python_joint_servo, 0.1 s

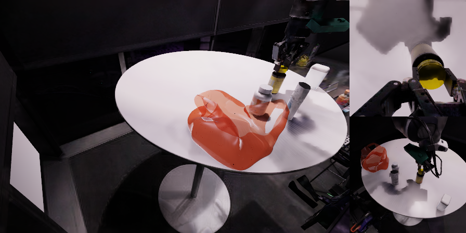R joints -10 27 -6 -115 6 139 -3, 580 -166 107, 0 0 -100, 26 96 0, 39. Camera 282 521 350, 64 -44 -63, -54 -84 4
arm.servo_j([-0.174, 0.467, -0.103, -2.013, 0.096, 2.433, -0.058])
arm.gripper.move(0.039)

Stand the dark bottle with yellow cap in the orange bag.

arm.servo_j([-0.173, 0.448, -0.105, -2.018, 0.093, 2.420, -0.056])
arm.gripper.move(0.000)
